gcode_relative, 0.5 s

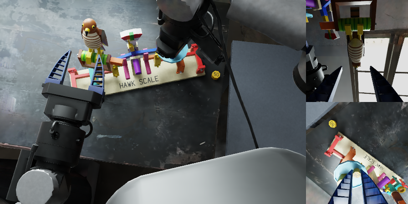R 452 -123 148, 0 1 -100, -61 79 0, 16. L 436 88 251, 92 -40 -1, 40 92 2, 60. Camera 126 7 869, 28 -7 -96, -23 -97 0

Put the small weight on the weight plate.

T1 G91 G1 X0.2 Y0.2 Z-2.5 A0.0 B0.0 C0.0 S0.0
T2 G91 G1 X0.0 Y0.0 Z0.0 A0.0 B0.0 C0.0 S60.9
